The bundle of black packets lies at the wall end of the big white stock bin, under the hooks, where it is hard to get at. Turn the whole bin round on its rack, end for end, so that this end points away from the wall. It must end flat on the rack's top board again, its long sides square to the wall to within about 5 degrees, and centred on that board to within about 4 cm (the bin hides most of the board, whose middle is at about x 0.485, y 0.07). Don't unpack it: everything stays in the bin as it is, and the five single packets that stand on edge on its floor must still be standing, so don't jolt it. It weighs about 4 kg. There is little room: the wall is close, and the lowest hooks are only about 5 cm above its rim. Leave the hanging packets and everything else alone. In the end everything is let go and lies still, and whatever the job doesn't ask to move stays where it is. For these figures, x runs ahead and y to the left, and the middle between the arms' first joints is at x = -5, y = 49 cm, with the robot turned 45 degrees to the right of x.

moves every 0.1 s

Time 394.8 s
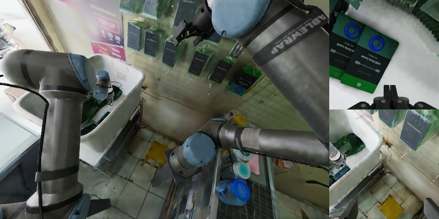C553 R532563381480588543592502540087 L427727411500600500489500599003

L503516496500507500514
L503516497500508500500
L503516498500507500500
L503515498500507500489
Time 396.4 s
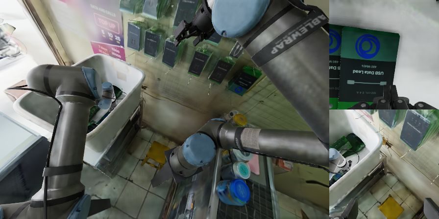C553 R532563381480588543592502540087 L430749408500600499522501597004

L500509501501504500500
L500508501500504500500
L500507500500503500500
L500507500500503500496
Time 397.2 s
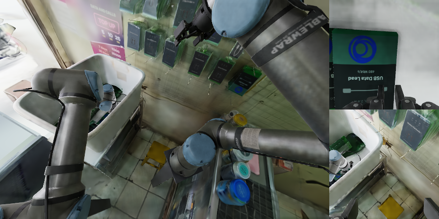C553 R532563381480588543592502540087 L430754408500600499529501596017

L500504501501503500486
L500503501501502500487
L500503501
L500503499500501500500
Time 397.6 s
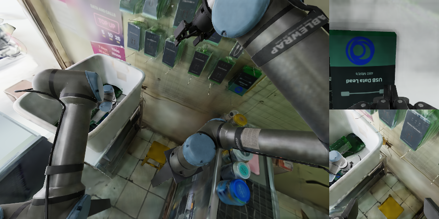C553 R532563381480588543592502540087 L430755408500600500531500595004

L500503500
L500503501500502500496
L500503501500502500514
L500503500
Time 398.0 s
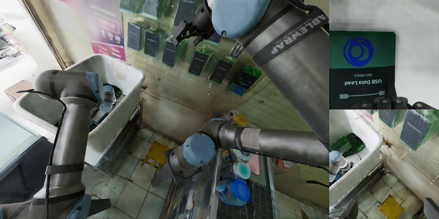C553 R532563381480588543592502540087 L430757408500600500533500594008

L500502500
L500502500500501500489
L500502500500501500486
L500503500500502500487
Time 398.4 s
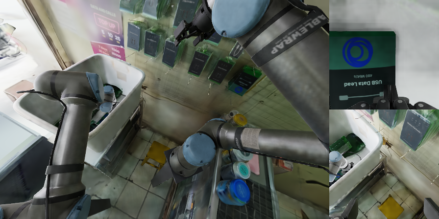C553 R532563381480588543592502540087 L430757408501600500534500594004

L500503500
L500502500
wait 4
L500501500
L500502499
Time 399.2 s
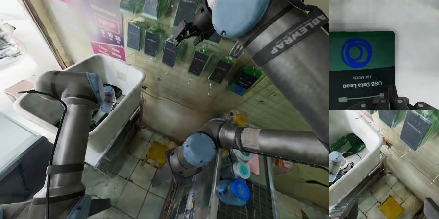C553 R532563381480588543592502540087 L430758408500600500535500594004

L499503499
L499502499
L499502499
L499501500
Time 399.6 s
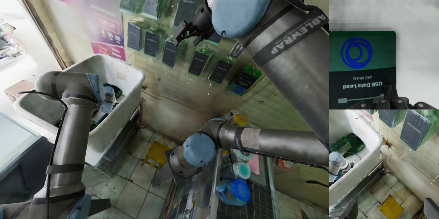C553 R532563381480588543592502540087 L430759408500600500536500593004

L499502499
L499503500
L499503500
L499503500
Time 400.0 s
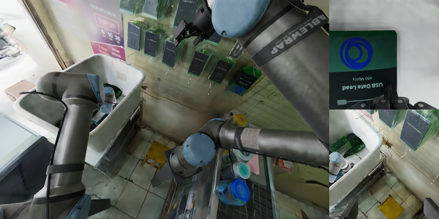C553 R532563381480588543592502540087 L430760408500600500536500593004

hold
L499502500
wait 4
L500501501
L500501502
L501500502
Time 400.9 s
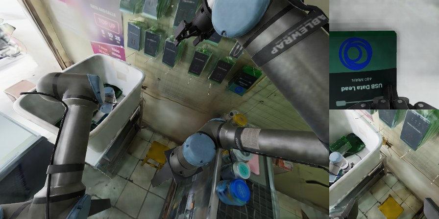C553 R532563381480588543592502540087 L430760408500600500536500593004

L501500501
L502500502
L502500502
L502500502
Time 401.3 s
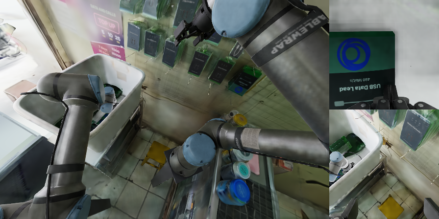C553 R532563381480588543592502540087 L430760409500600500535500594004

hold
L502501501
L502501501
L503501502
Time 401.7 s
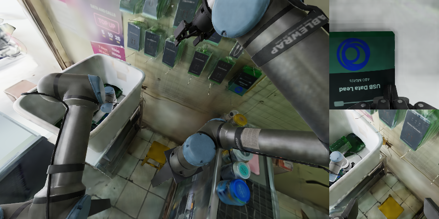C553 R532563381480588543592502540087 L430760410500600500535500594004

L503500502
L503500502
L502500501
hold
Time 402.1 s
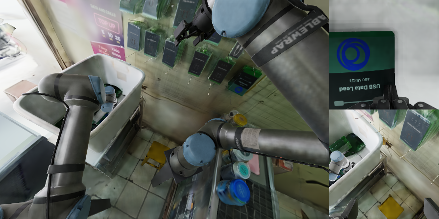C553 R532563381480588543592502540087 L430760411500600500535500594004

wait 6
L500500501
L501501502
L502501504
L503501505
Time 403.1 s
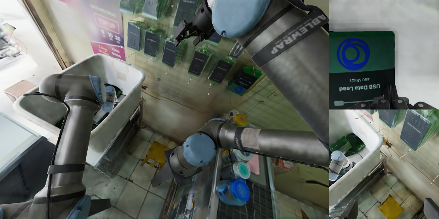C553 R532563381480588543592502540087 L431761412500600500535500594004

L503501506
L503501506
L502501505
L502501505
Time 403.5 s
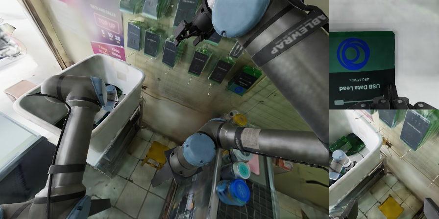C553 R532563381480588543592502540087 L432761414500600500535500594004

L502501504
L502501505
L502501504
L503502505
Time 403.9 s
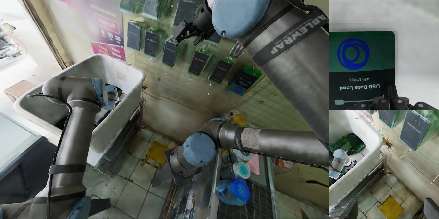C553 R532563381480588543592502540087 L433761416500600500535500594004

L503502504
L503502505
L503501506
L504501508500501500496
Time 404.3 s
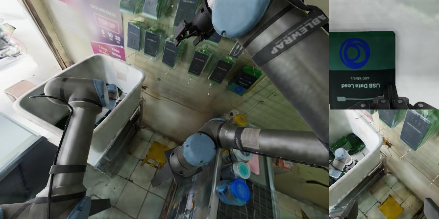C553 R532563381480588543592502540087 L434761418500600500535500593004

L505501509500501500514
L505501511500502500500
L506502512
L506502512499502500489
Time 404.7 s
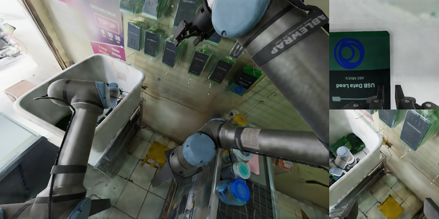C553 R532563381480588543592502540087 L436761423500600500537500593017

L506501513500502500486
L506501513500502500487
L504502507
L505502508
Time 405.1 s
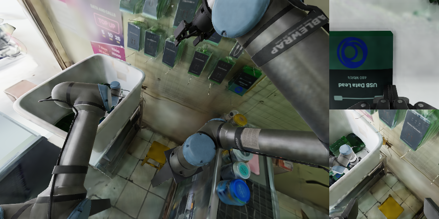C553 R532563381480588543592502540087 L438761427500600500539500592004

L505501510499501500500
L504501509
L504502508
L504502509500502500496
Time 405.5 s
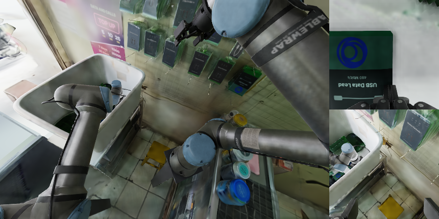C553 R532563381480588543592502540087 L439761431500600500540500592004

L504502508500501500514
L504502507500502500500
L504502508
L504502508500501500489
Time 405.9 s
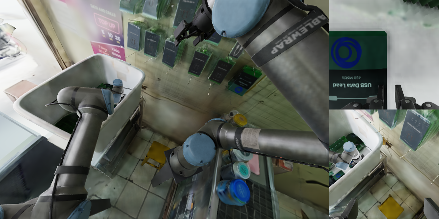C553 R532563381480588543592502540087 L441761434500600500542500591017

L504502507500501500486
L504502506500501500487
L504502508
L503501505
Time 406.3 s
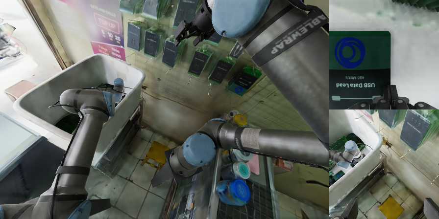C553 R532563381480588543592502540087 L442761437500600500542500591004

L503501505
L503501504499501500496
L503502506500501500514
L502502505
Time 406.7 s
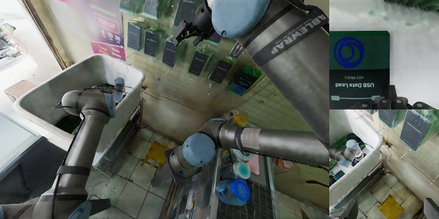C553 R532563381480588543592502540087 L443761439500600500543500590008

L502501504
L501502502499501500489
L501501502499501500486
L502501503500501500487
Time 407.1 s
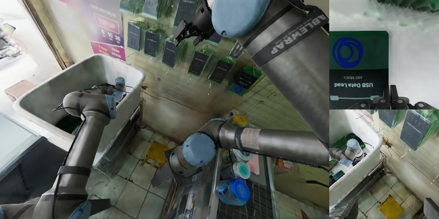C553 R532563381480588543592502540087 L444761441500600500544500590004

L502502502
L502501503
L501501503
L501501502
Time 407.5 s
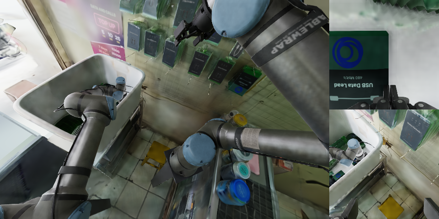C553 R532563381480588543592502540087 L444761442500600500544500590004

L501501501
L501501501
L501501502
L501501502
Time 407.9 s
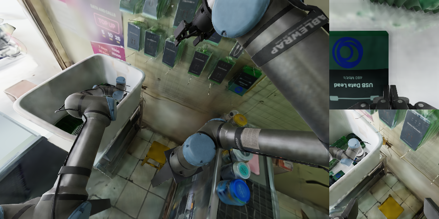C553 R532563381480588543592502540087 L445761443500600500544500590004

L501501502
L501501502
hold
hold
